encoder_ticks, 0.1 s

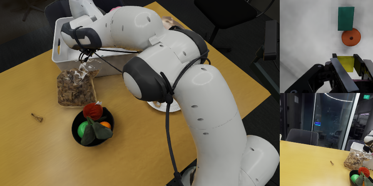R joints -5 46 2 -74 -1 130 -21, 788 -40 43, 17 1 -99, -32 95 -4, 30. Camera 127 204 763, 37 -32 -87, -66 -75 0
1996,2572,2069,1210,2036,3527,1804,30

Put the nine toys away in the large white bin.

1998,2610,2065,1246,2021,3529,1823,0
